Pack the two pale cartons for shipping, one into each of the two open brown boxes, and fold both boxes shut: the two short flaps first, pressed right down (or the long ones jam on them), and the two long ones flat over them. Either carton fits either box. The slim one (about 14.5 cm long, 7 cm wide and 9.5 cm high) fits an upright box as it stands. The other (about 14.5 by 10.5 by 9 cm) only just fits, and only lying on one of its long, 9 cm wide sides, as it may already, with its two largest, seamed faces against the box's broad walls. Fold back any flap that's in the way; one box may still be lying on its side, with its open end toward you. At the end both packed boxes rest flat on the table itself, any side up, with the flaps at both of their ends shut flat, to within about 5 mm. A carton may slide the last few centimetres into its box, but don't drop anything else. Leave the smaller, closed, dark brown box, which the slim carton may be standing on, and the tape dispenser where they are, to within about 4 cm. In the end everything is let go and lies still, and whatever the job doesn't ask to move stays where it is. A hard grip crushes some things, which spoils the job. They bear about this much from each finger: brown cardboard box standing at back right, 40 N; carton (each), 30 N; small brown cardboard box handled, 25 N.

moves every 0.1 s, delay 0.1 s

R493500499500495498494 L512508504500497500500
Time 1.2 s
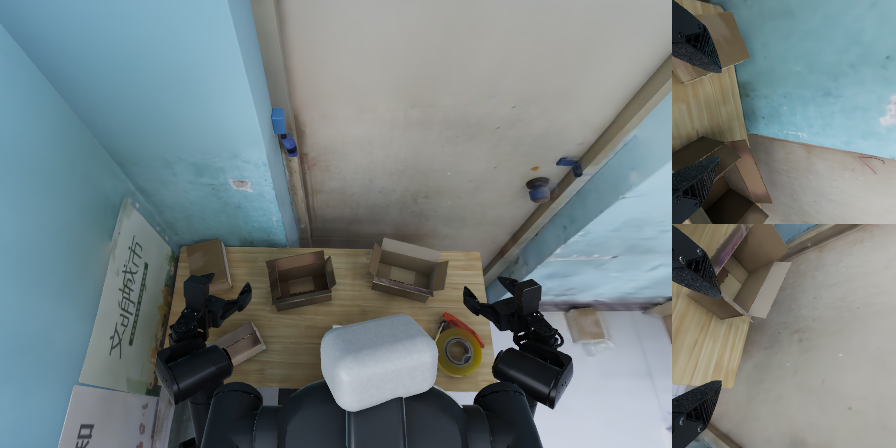C564 R598774346475559577596501529093e590763227 L433772346520557579597500475093e445764228

R486501497500490496494 L524516509499495500500
R483503496500488495495 L535519510498496499500
R489503497499493497500 L523511507
R489503497499493497494e519492492 L524511506500498499500
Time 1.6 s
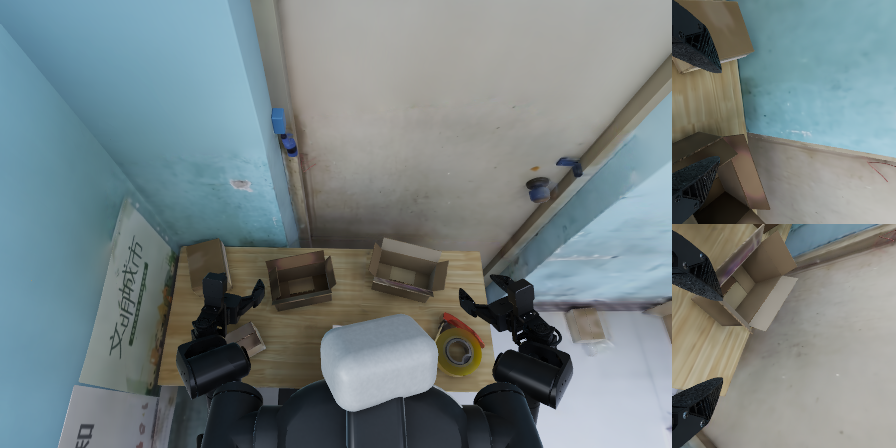C564 R593774345469560574591496541087e595761225 L442778349515559580598500482093e452765229

R485502497500490495495e524489491 L525516509499495500500
R485502495500488494500 L536521510498495498500e520502501
R489501497500492497500 L524512507e508501500
R488503497499492497494 L518517504499498500500
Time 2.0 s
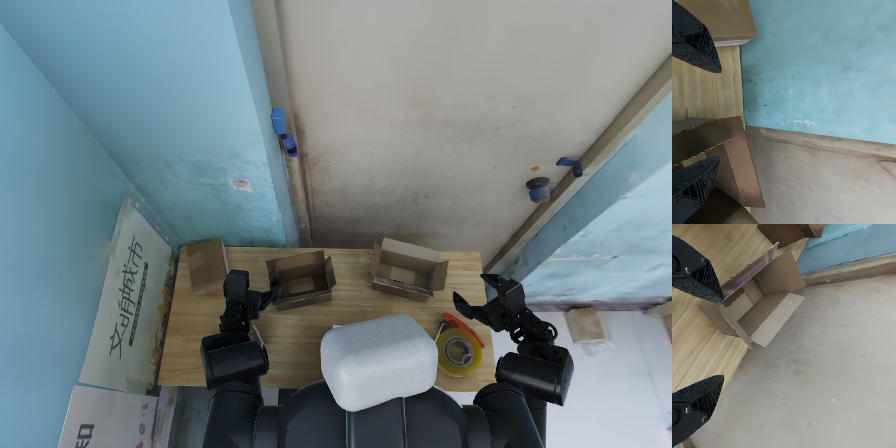C564 R587774344463562569583489554082e603757223 L451784354508559580600500490093e459766229

R481503496499487495494 L516525506499496501500
R484503496499489495495 L520526503498498499500
R483504495499488494493 L506526500
R477503494500483493494 L497530499
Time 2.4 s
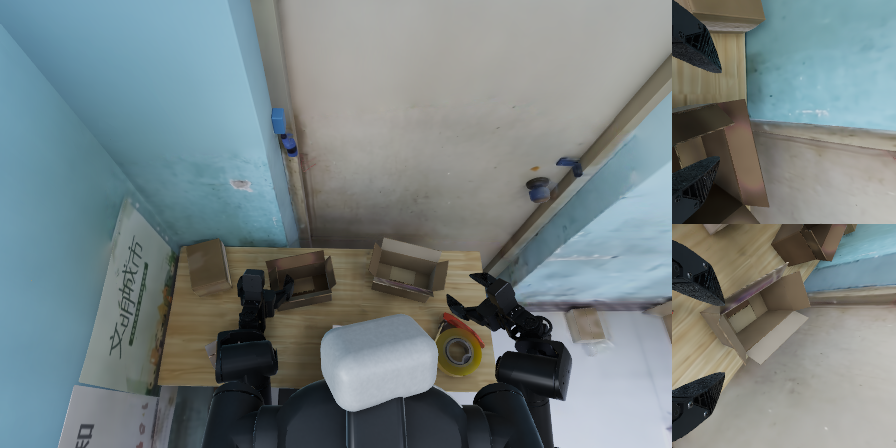C564 R581775342457565563573484566076e609754224 L456792356506559580600500493093e460765227

R475504494500482492491 L489522495e485496489
R476505494499483492493 L486507494e479497494
R474504493499482492490 L482495496
R475504494500482492492 L483492497
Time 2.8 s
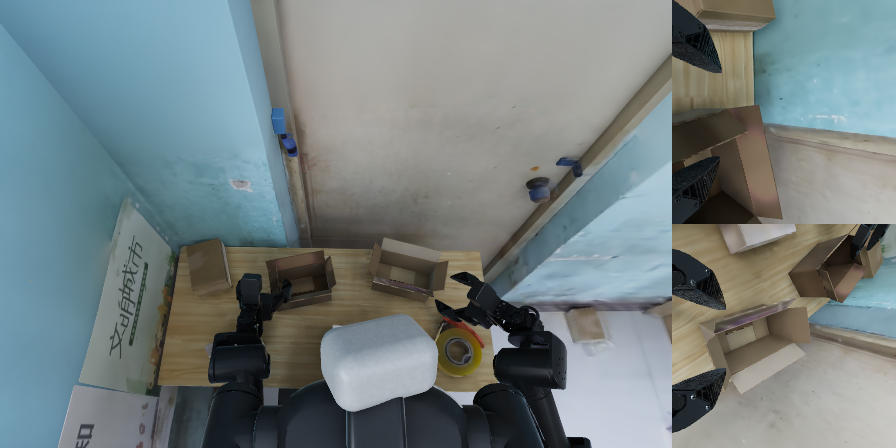C564 R570776339450570551551477583067e619750228 L451797354506560580600500493093e455764224

R475505494500482492490 L484492497
R475506493500482492493 L483493497e479496497
R475505493500482492489 L483496497e476495495
R475506493500482492492 L479500496
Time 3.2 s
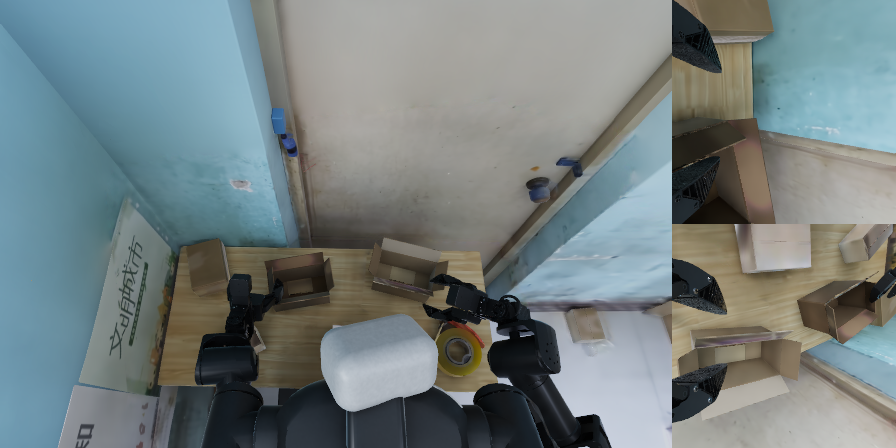C564 R560778336446576537525472593056e627745237 L446794353506560580600499493093e450763223

R475506493500482492489 L480504496
R475507492500482492492 L482507496
R474508492500482492488 L489498497e485495497
R474509491500482492491 L496487498e485497502
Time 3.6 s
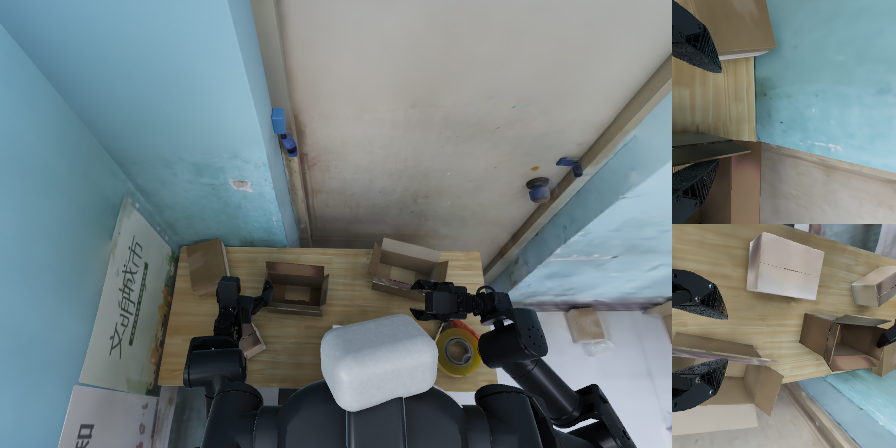C564 R548781331448583522493470595042e632741252 L440794352506561579600499493093e443761221

R474509491500482492488 L496478491500505501500
R474509491500482492492 L495475484499510502500
R473510491501482492488 L490489476497513503500
R472511490501482492491 L491501472497516503500
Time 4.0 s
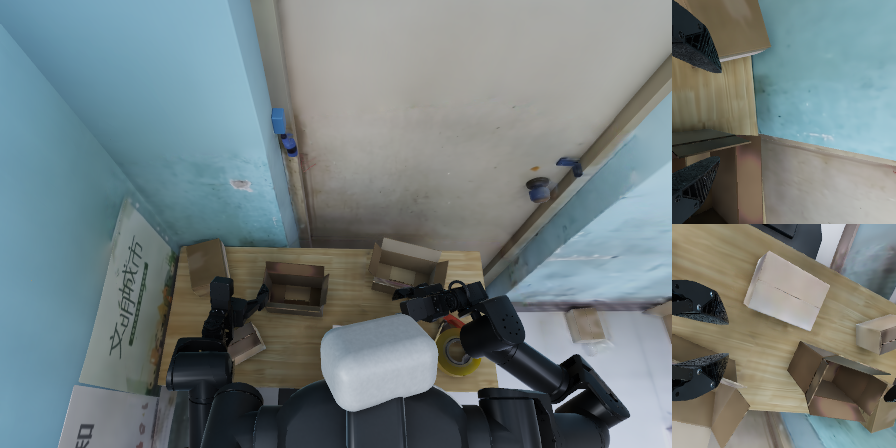C564 R539785327453588511469472591031e630742264 L440786346516562577598500480093e434756218

R472511489500482492487 L489510468496516504500e461462469
R472511490500482492491 L489513467495517504500e465460472
R472512490500482493487 L489513466495517504500
R473512489500482493491 L489512467496516504500
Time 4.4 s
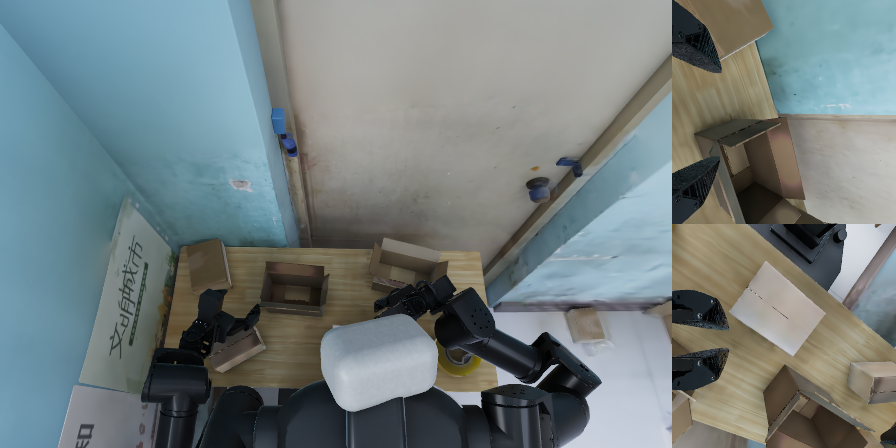C564 R527790321463593499440477577016e621745278 L438790332534566567588502452093e421741207

R474513489500482492489e479500535 L490512467496517503500
R473512490500482492493e477496537 L490512467495517503500
R477515491501482491494 L489511468495516504500
R480518492501482492500 L490510469496516503500
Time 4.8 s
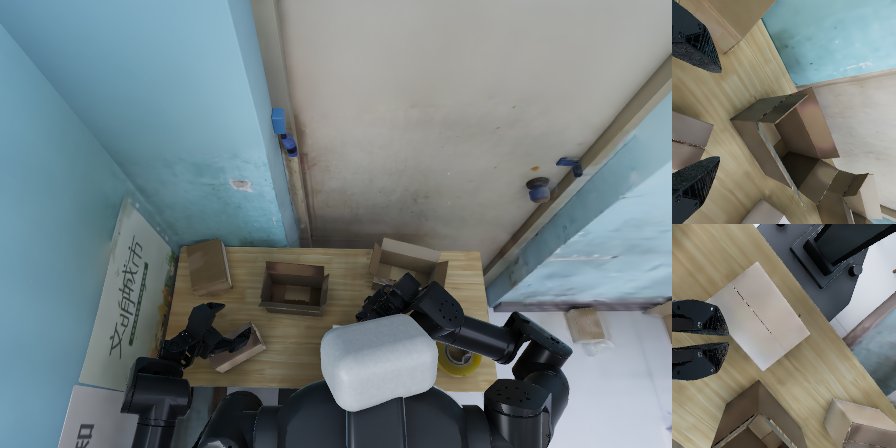C564 R517796316476597492420485558003e612745289 L436793319548571552572502431093e414730202

R489512495500490495500 L492507481497509502500
R495512499500493496496e494488520 L492507483497508502500
R496516499500490495500e494485522 L496506481498511502500
R498516499501490494500 L493507481497510502500
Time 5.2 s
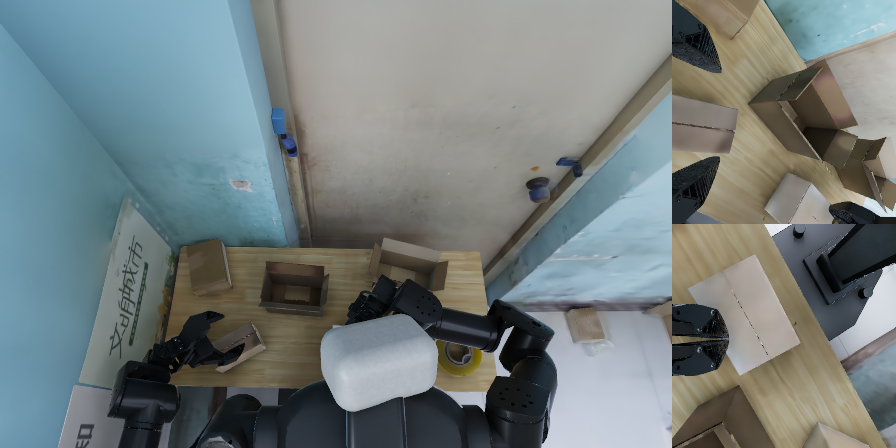C564 R514801315482598489413490547000e607744295 L434795312552573544563502422093e411725201

R497509499500494497500 L496505488498506501500
R499504500 L496506493499503501500
Re503489509 L497508492499503501500
Re504487511 L498509492499504501500
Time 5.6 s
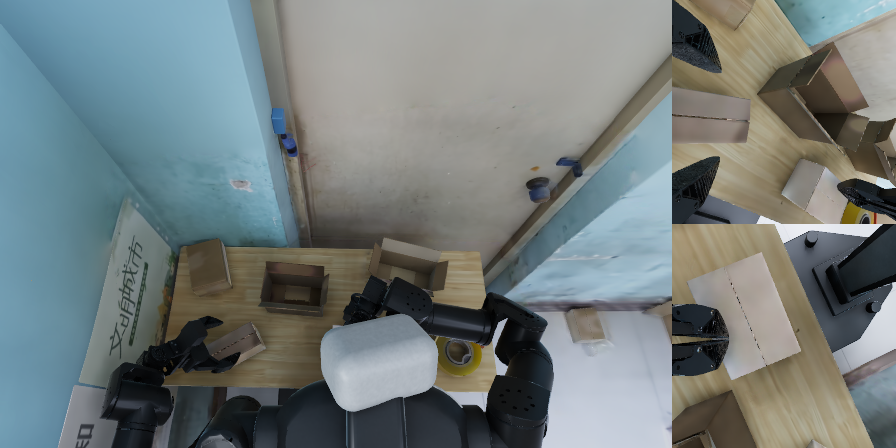C564 R513803314485598488410492543000e605742299 L433797309554574539557501418093e410723201

R502499502 L499508493499503500500
L499506494499502500500
L499506494499502500500
Re503489508 L499506495499503500500
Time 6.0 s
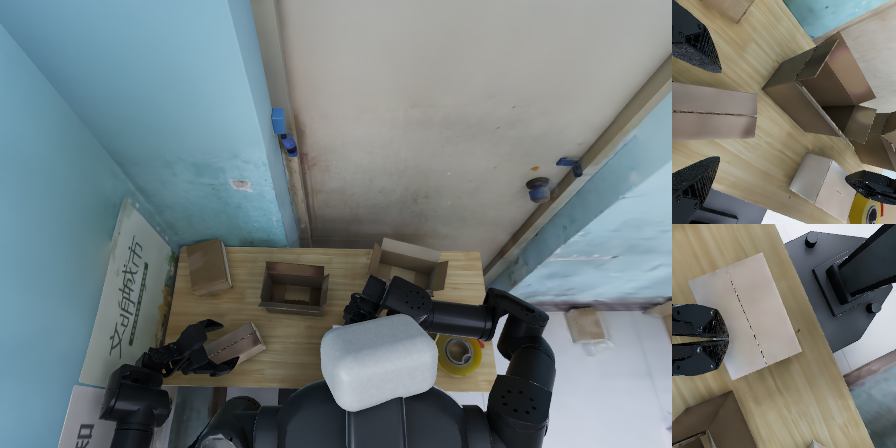C564 R514803315486598488410492543000e605740301 L433799307556575536554501416093e409723202

Re503488509 L499506495
R502500501 L499505496499501501500
L500503497
L500502498
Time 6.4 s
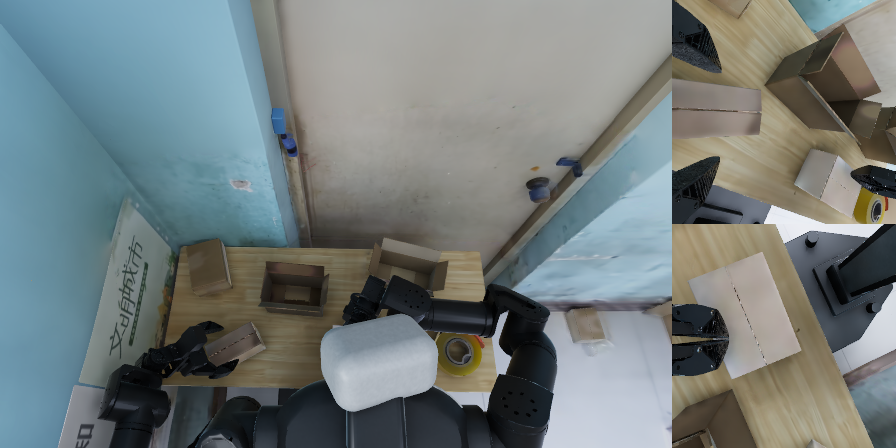C564 R513803315486598488410492542000e605738303 L433801305556575534552500415093e409722202

hold
hold
hold
hold
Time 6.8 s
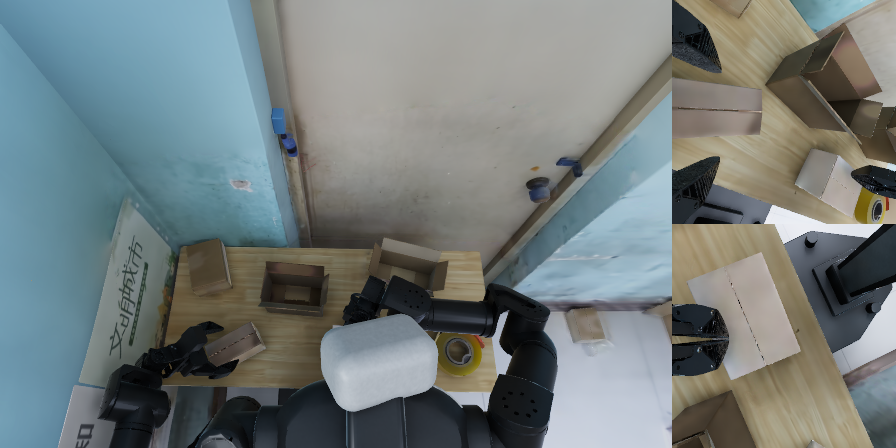C564 R513803314486598488410492543000e605737303 L433801305556575534552500415093e409722202

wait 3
R499501502
R498503503500501500500
R497504504
R497504503
R499505501e499495505
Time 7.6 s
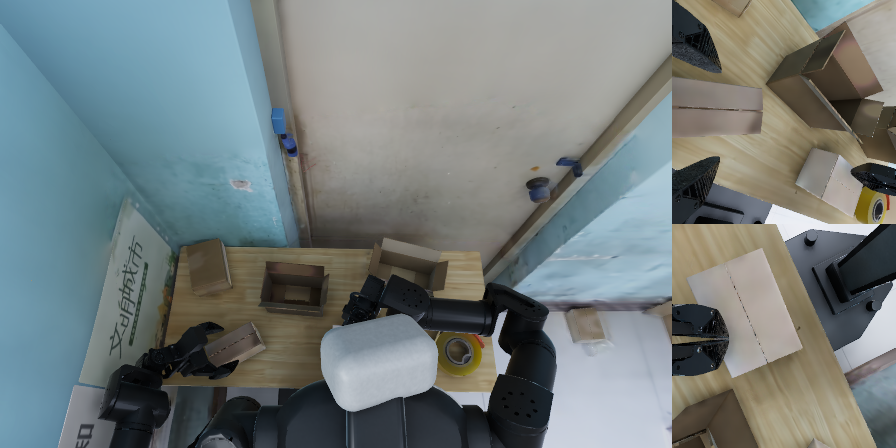C564 R512804316485598488410492543000e605737303 L433801305556576534552500415093e409722202

R500506500e501494505
R501504501
R501504501
R500503501
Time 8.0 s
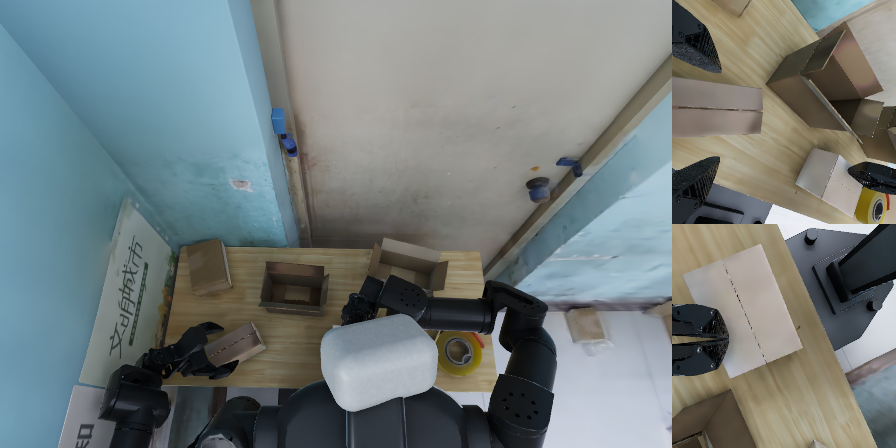C564 R512806315485598488410492543000e605736304 L433801305556576534552500415093e409723202

R500503501
R500500500
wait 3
Le508512498
Le518523496
L502498503e523529497
L502498503e525530498
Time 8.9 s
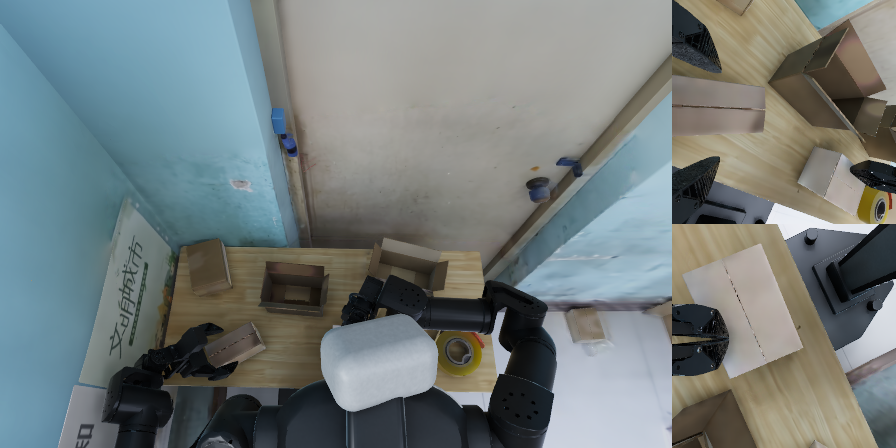C564 R512806315485598488410492543000e605736304 L432801305556576534552500414093e414728201

L501499502e528532500
Le531535502
Le534536504
Le533533506
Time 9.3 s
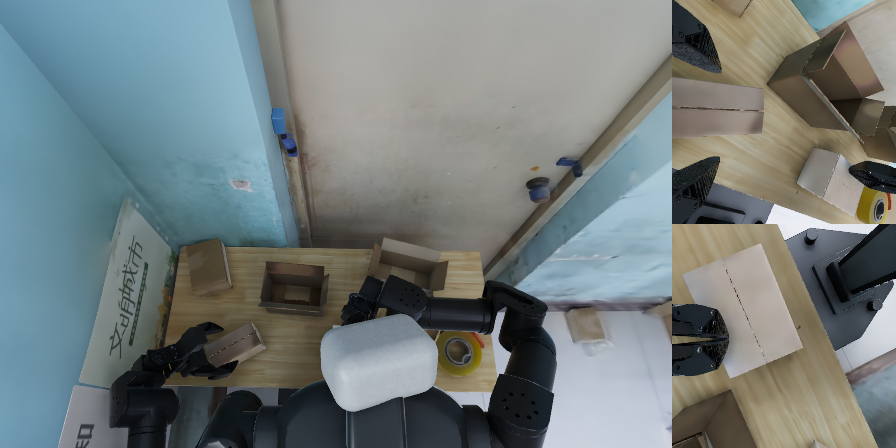C564 R512806315485598488410492543000e605736304 L432801305556576534552500414093e421737201

hold
hold
L500501498
hold
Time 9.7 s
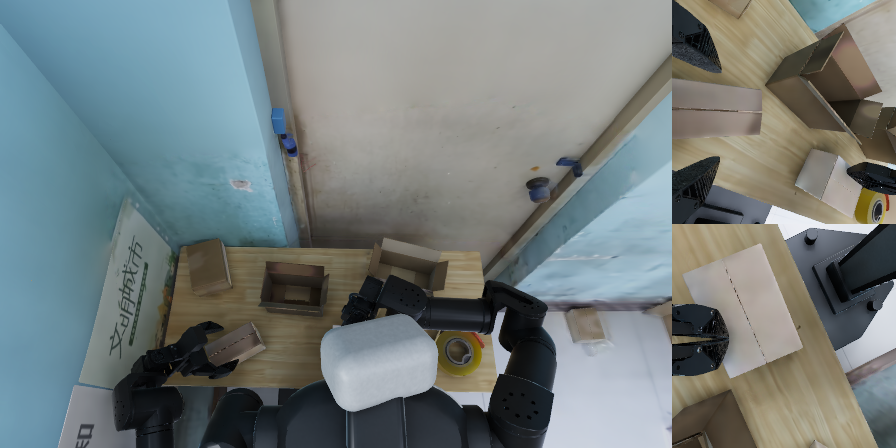C564 R512806315485598488410492543000e605736304 L433801305556575534552500415093e426742202

hold
hold
hold
hold
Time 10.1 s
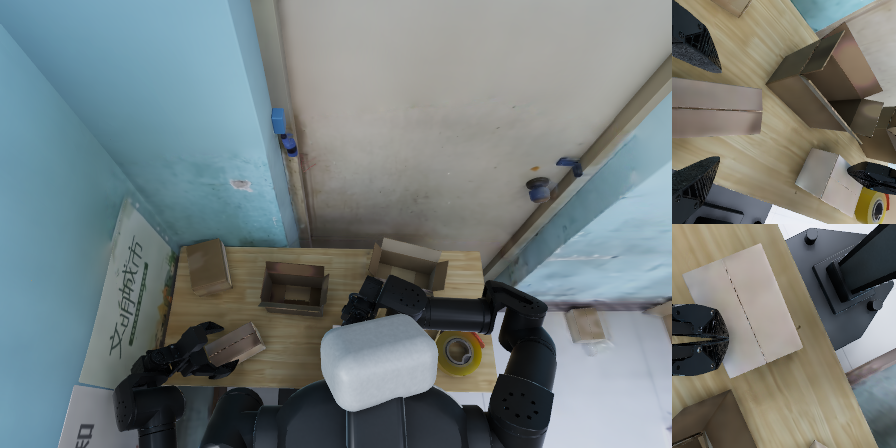C564 R512806315485598488410492543000e605736304 L433801305556575534552500415093e428743203

hold
hold
R500502500 L496501501500501500500
R500503500 L492503502500502500500
R501502508 L494505502
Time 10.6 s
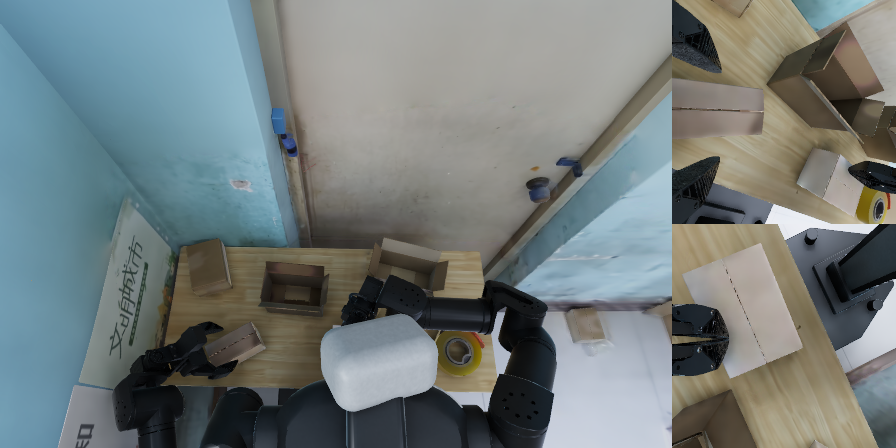C564 R512806315485598488410492543000e604736305 L431802305556576533551500414093e427744203

R502501515 L498506501
R503501520 L501510500
R503502520 L501514500
R503504518 L501514500
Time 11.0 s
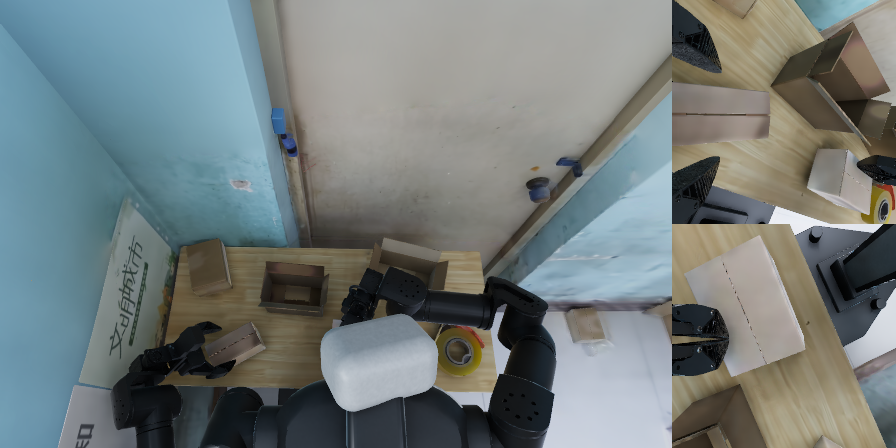C564 R512806322485598489410491543000e604735306 L430805306556576533551500414093e426744204

R503505517499501500500 L501512500
R503507516 L501509500
R503508516 L501507500
R503510513 L501504500500501500472
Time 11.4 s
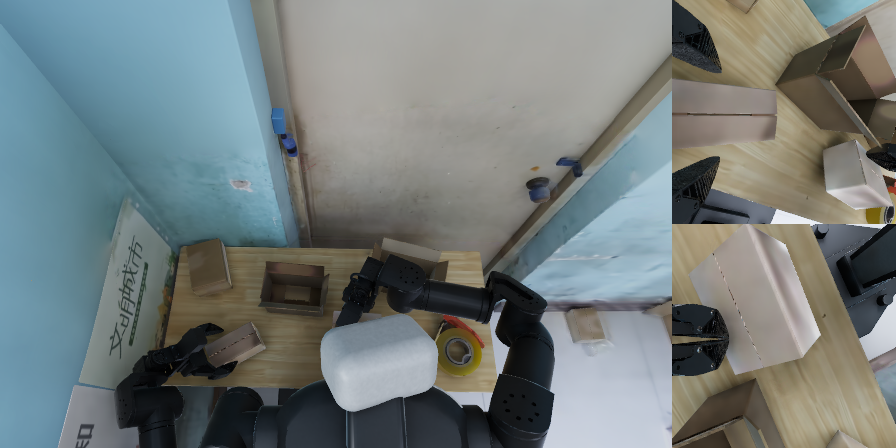C564 R513808330485598489410491544000e602734307 L430809306556576533551500414093e427745205

R502511512 L501502500500501500472
R501511510 L501501500500500500477
R500510510499500500500 L501501500499500500491
R500510510 L501498500499500500494
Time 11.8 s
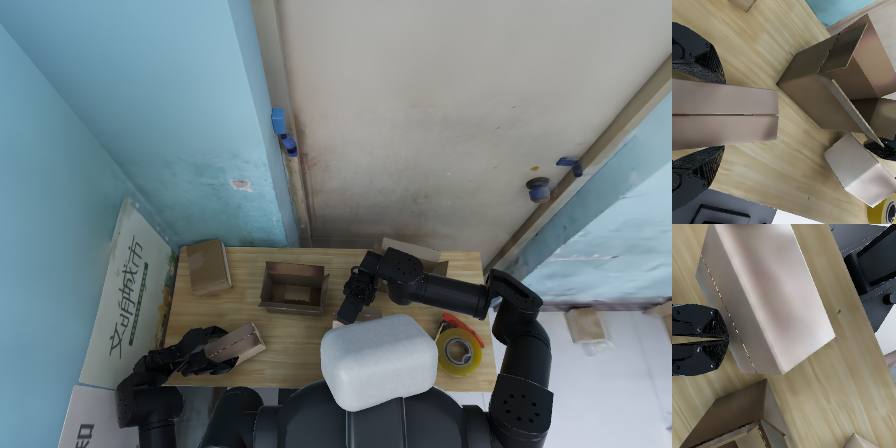C564 R513813334485598487410492544000e600734308 L430809306557576533550500414071e426745205

R500510511 L501494500500500500494
R500504511 L501480500500500500494
R499497511 L500468499500500500504
R498495510 L500468500
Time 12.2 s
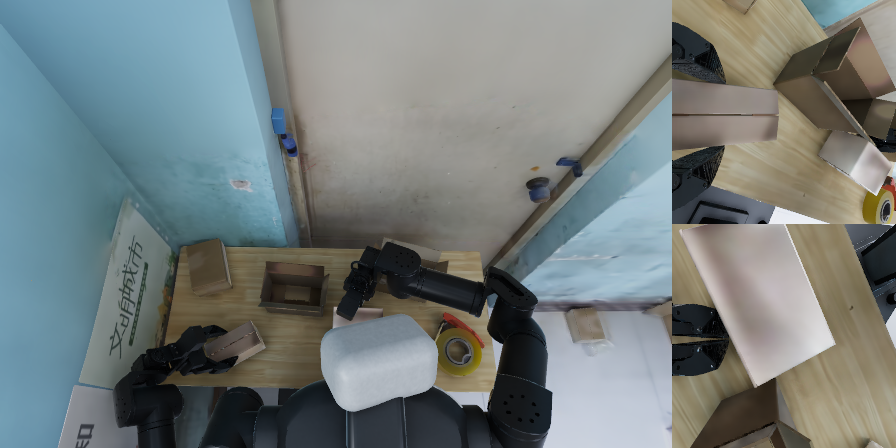C564 R514815339486598487410493544000e598733310 L431802306557576533550499414071e426744205

R498491511 L500468500
R498488511501500501500 L500465500
R498488511 L499467501
R498480508503500500500 L501462502e484486499
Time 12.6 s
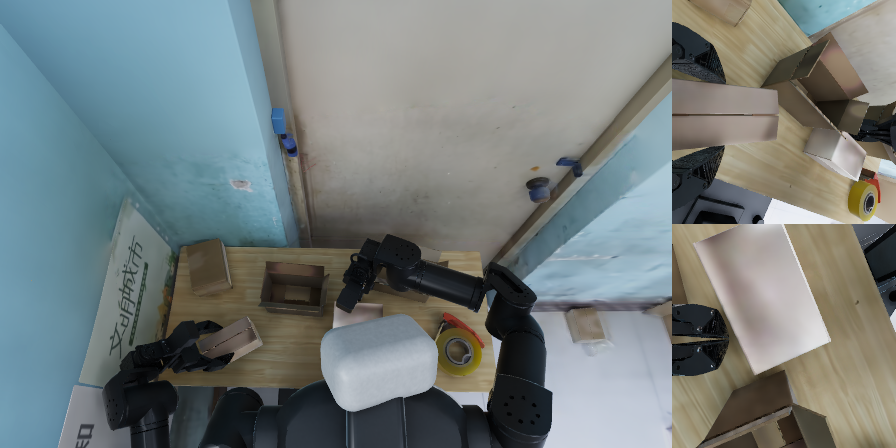C564 R513812343485598488410492544000e597731311 L431789306557576533550500414071e423741204

R497471508505500499500 L504454503e479483501
R496461505507499500500 L511453510
R498457503507500501500 L519454516500502501500
R499473498502504503514 L524465521501505500500
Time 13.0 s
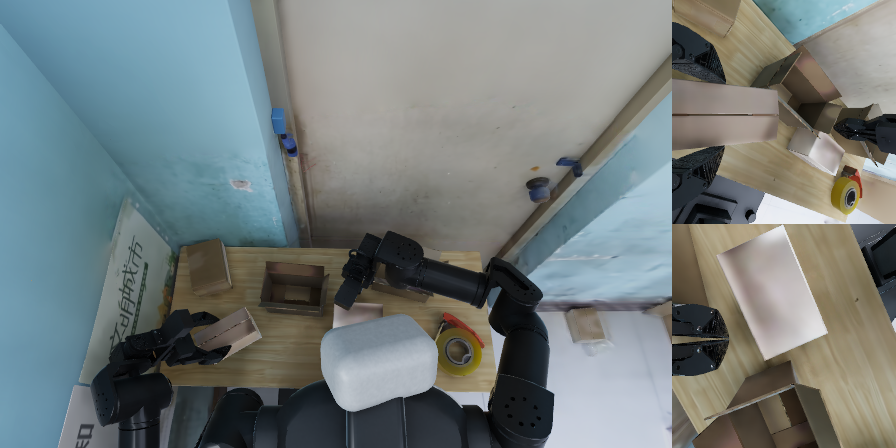C564 R513798345486599496411489544000e600729312 L435771309557576532551498414071e415737208

R499490494498509505514 L525477523502507501500e469489531
R501499490496511506511 L526483522501508500500e469487533
R499499489496510506518 L527490520500510501500
R500499490495510506515 L528496523500511500500
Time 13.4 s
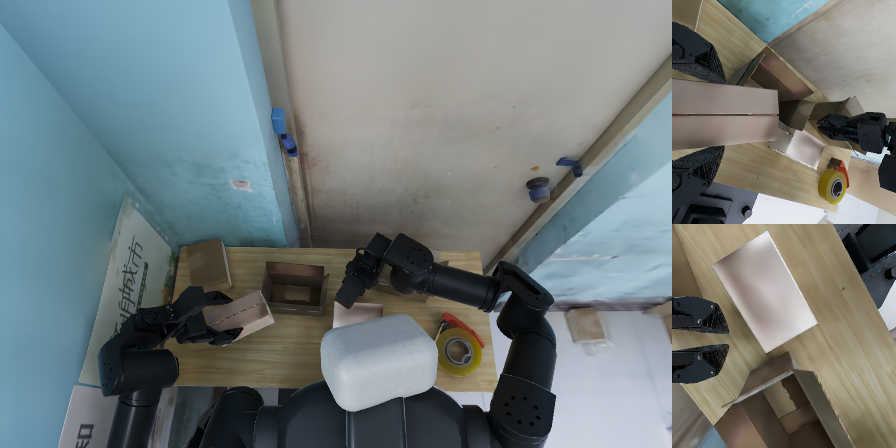C564 R513796343479598495419485557016e604730309 L445764319560576527541500409071e404734221

R500499489495510506510 L529499522499511500500
R500499493498506503500 L517500513499507500500
R499499493498506504514 L517501513500508500500
R499499493496509505513 L524502519500510500500
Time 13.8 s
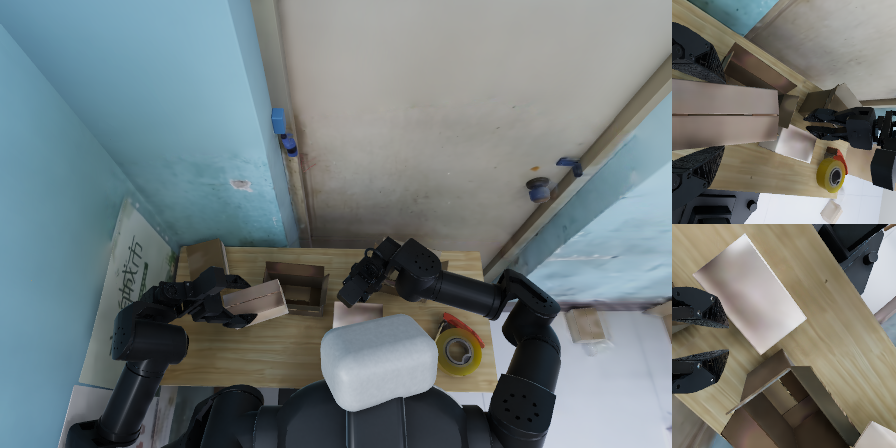C564 R513796340472596493428484567028e607732306 L453764327563575519529500404071e397731235

R501500491495510506510 L528501522500512500500
R499498494498505504500 L516501513499507500500
R500499493497507504513 L515503513499509501500
R500499491496512506512 L523505518500513500500
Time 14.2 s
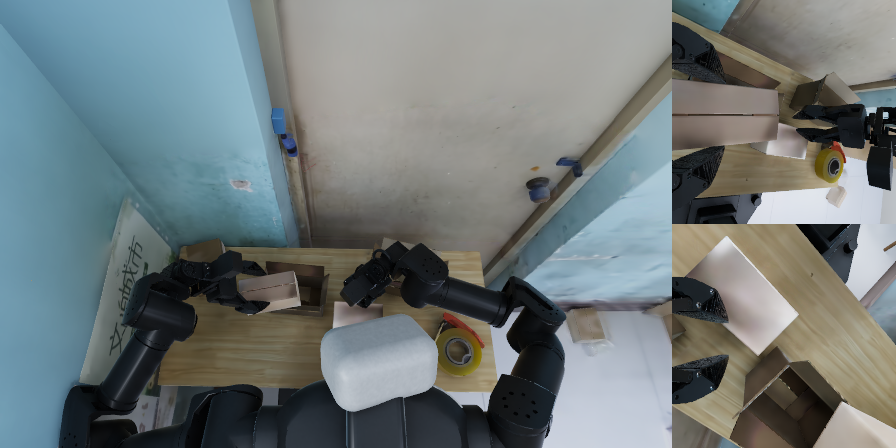C564 R513796337465593492437483576041e610735302 L462764334565575510516500401071e393726250

R501500490496510505509 L519505517500511501500
R500500490495509506513 L518507515499512501500
R499500491495511507511 L520508516499514500500
R501501492496510505508 L518507514499511499500
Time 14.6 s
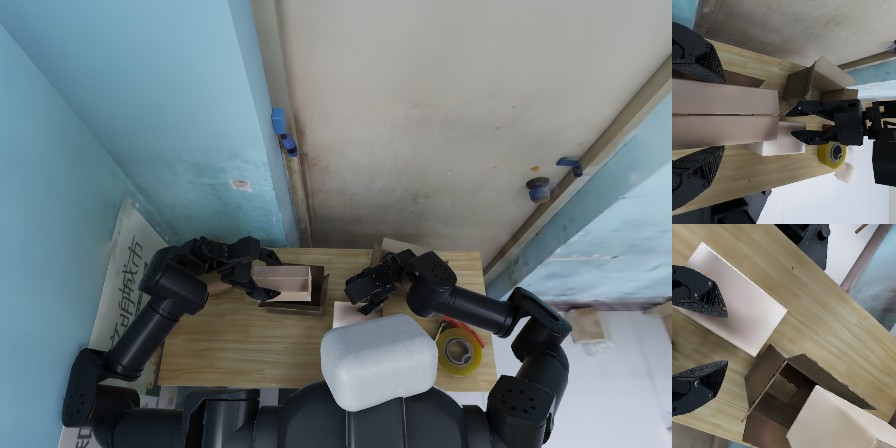C564 R514797334457590492453485587056e614738296 L469766342565576498497500400071e394724263

R500500490496511506512 L511503507500505499500
R500500489494515508510 L503500502
R501502487493516508516
R501502488494516508511
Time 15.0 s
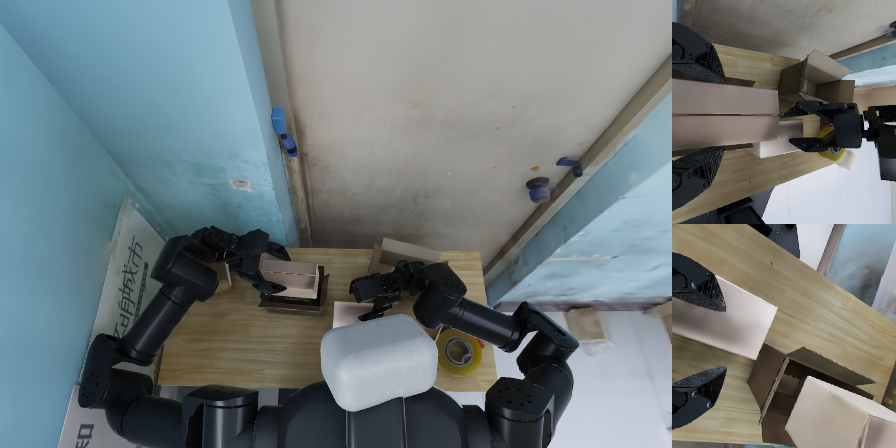C564 R514798331447585495473489596069e617742288 L472767344566575495492500400071e396727269

R500501492496509505507
R500501492496507505510
R500500494496510506509
R501501492496510505507
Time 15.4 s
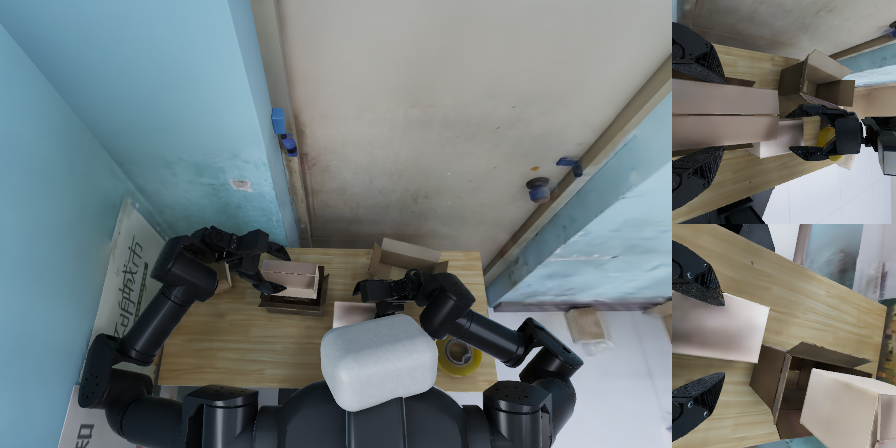C564 R515799328440580499490494599082e618747280 L472767344566575495492500400071e396727269

R500500495498505503500
R500499496498505503508
R500499496497508504508
R500500493497509505506
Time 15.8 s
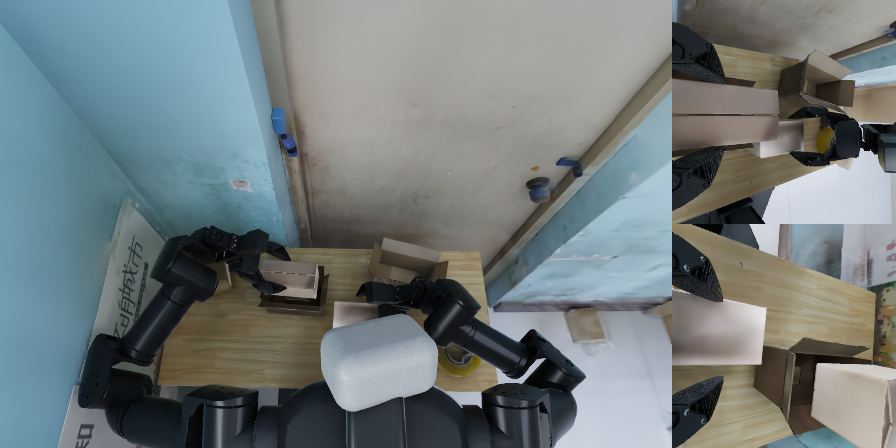C564 R515799327437578502499497600089e619749274 L472767344566575495492500400071e396727269

R499500493497507504500
R499500495498504502500
R498498499e497504494
R499497500
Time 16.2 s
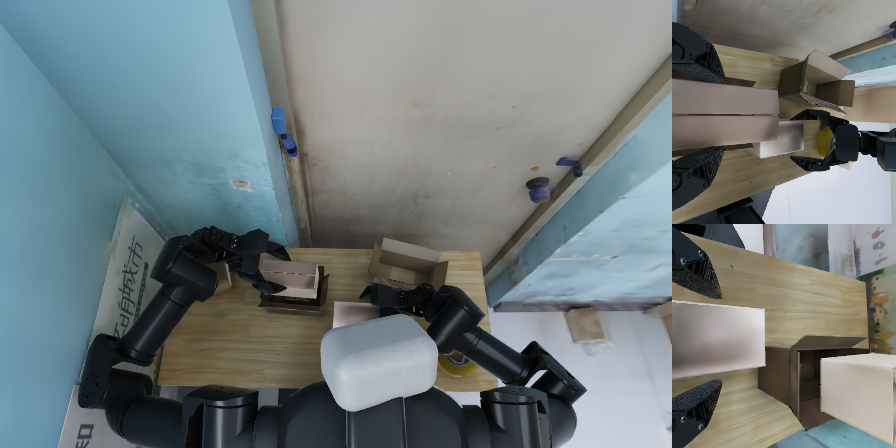C564 R515800325435576504506500600091e619751269 L472767344566575495492500400071e396727269

R499498500
R499498500
R499498499
R499498500
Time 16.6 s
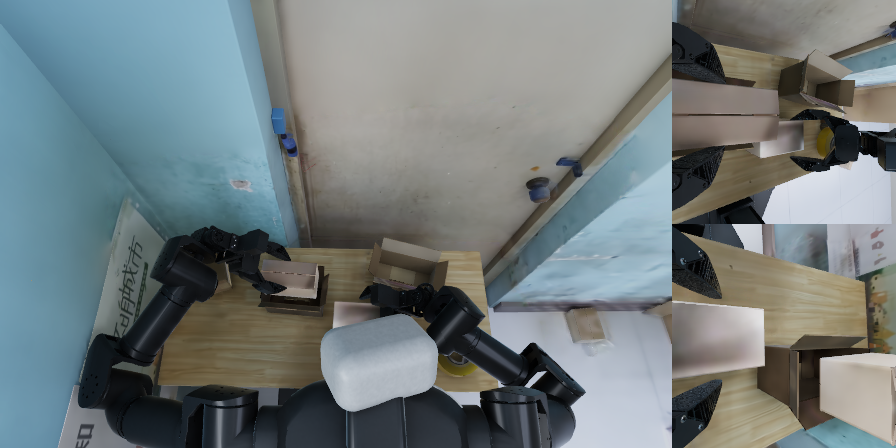C564 R515799325434575504506500600091e618751269 L472767344566575495492500400071e396727269

hold
hold
R500506500500499500500 L499515501
R501513500500498500500 L498530502500501501500
R502513500 L498525500
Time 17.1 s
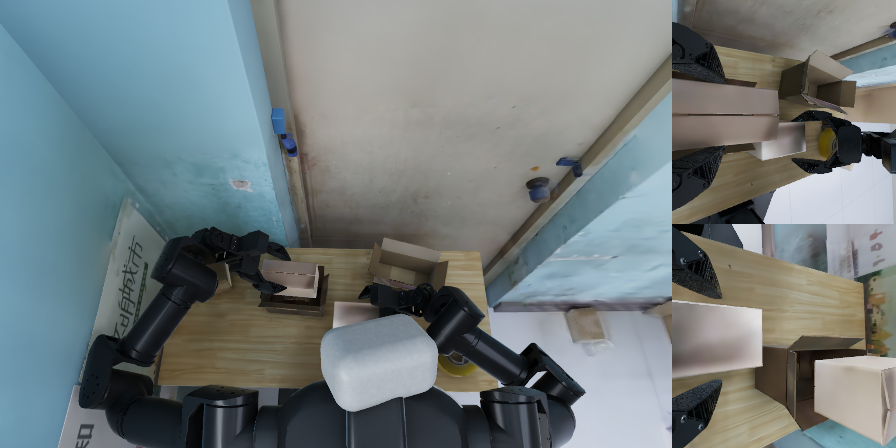C564 R515801325434575503504499600091e618751269 L471772344565576495492501400071e397728268

R503512499 L500525499
R501512500 L500532501
R502512499 L501529497
R502511499 L501525498
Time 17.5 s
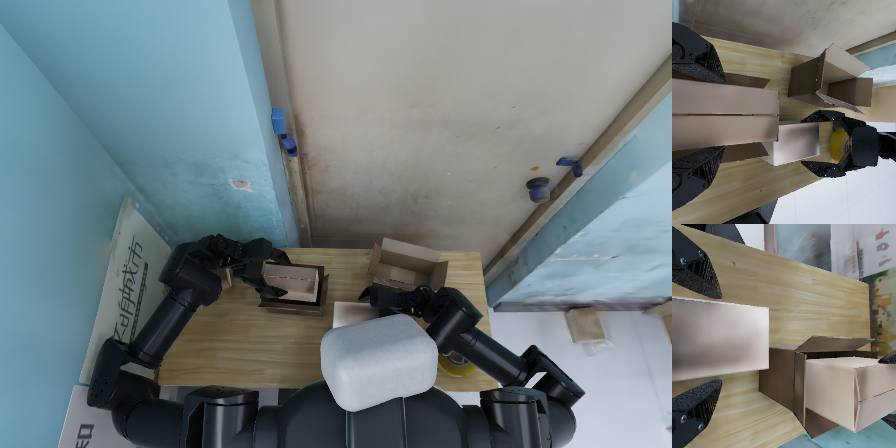C564 R515805325434575503504500600091e618752268 L471783344565576494491500400071e399732267

R501511500 L500528500
R501511500 L500533498
R500509500 L500533498
R500506499500500500489 L500524499
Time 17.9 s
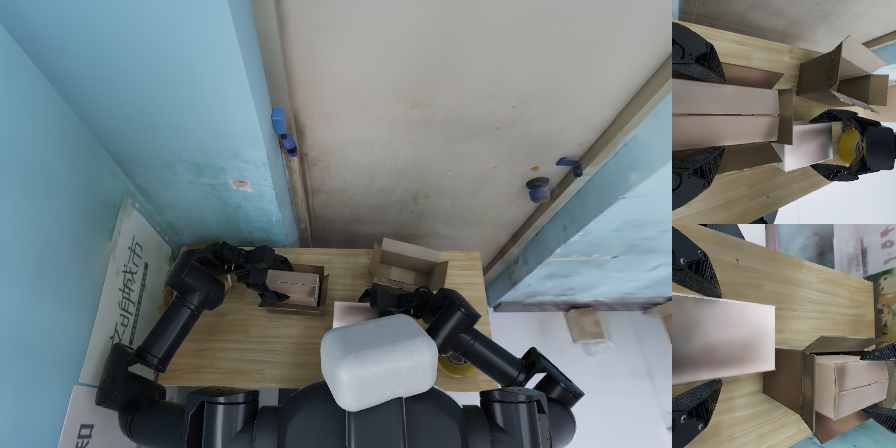C564 R515808325434575503504500600091e618752267 L471794345565576495491501400071e401736266

R501503499500500500489 L500516498
R501502500500500500491 L500507499499500500514
R502503500499500500493 L500503499499500500507
R502500500499500500493 L500486500
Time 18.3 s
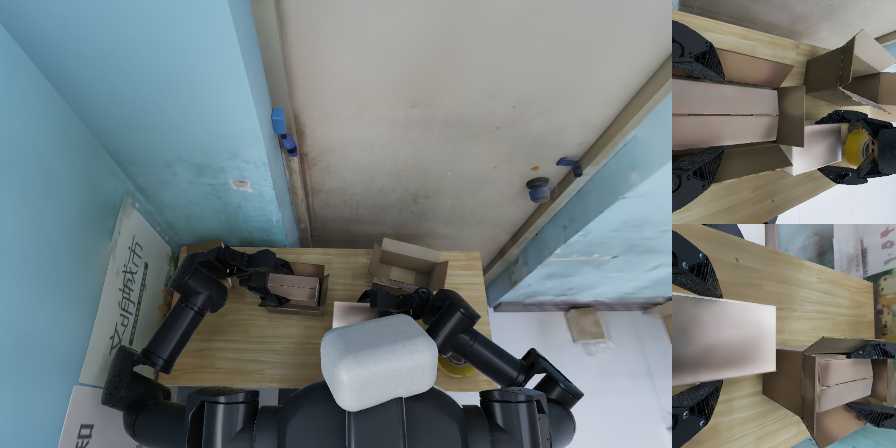C564 R515808325433575503504500600088e618752267 L471798344565576494492500400078e402737266

R502497500500500499493 L500471500
R501496500 L500474503
R505478500 L489475504500500501490
R511461500 L478472503497500501490
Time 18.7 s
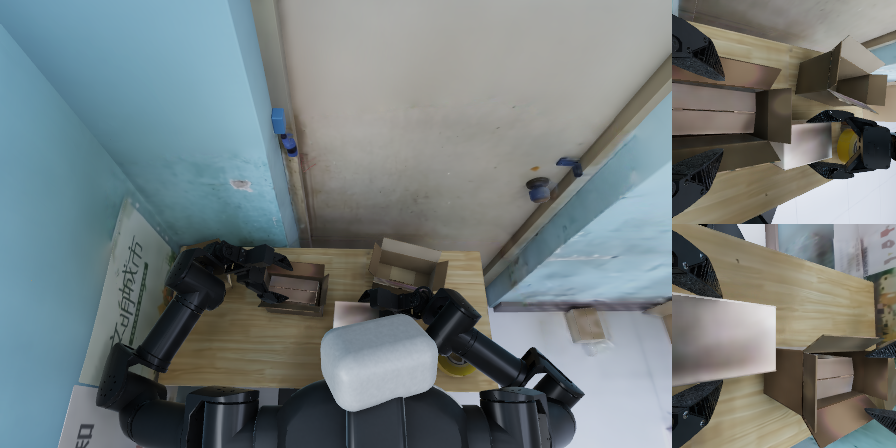C564 R517803324435576502504501600087e620751268 L469787343565576492491497400073e400734267

R510458504 L468479507496500502471
R508466503 L463493507495499503476
R508470502 L463500507495499503483
R505479502 L476499505497499502494
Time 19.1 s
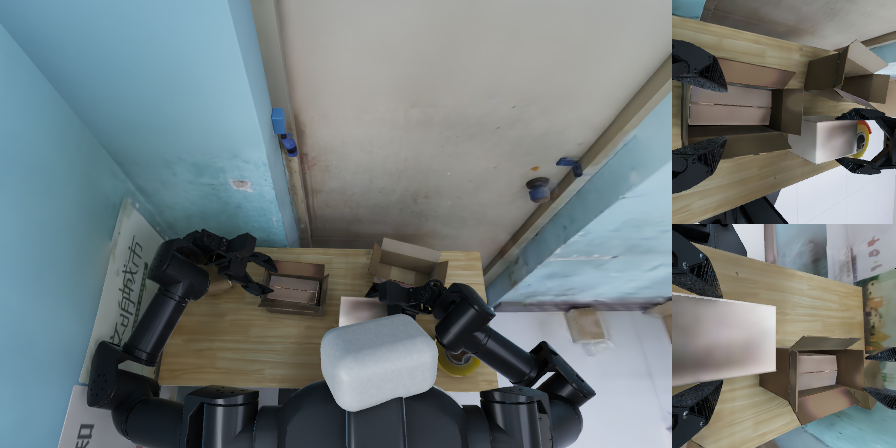C564 R521791325434575502504501600087e622748270 L456783344563577487491490401048e398730268

R505479502 L475500505497499502488e495488506
R507474500 L468500504495500502489e496486509
R508469503 L461501506494499504492
R505479502e500499504 L476500504496500502500
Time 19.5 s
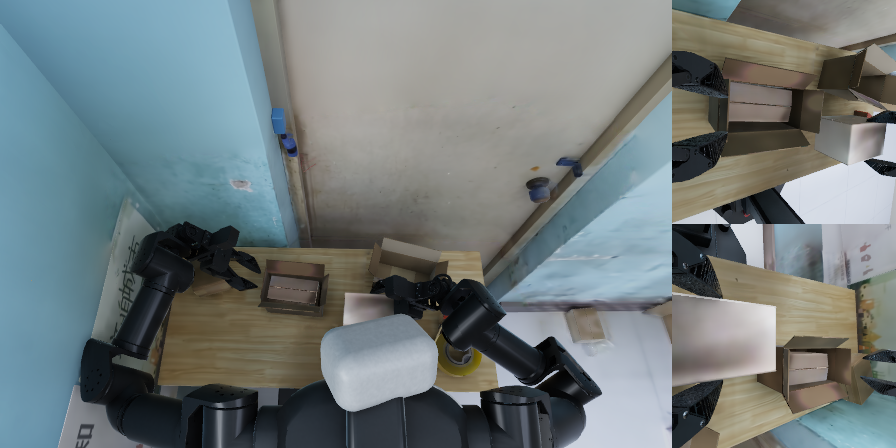C564 R523782325434575502504501600087e624746272 L444783345561577482492483402037e397726271

R505476502e500498505 L491500503
R507469500 Le496490502
R507468503 Le495488502
R513475512502501500490 L497501499
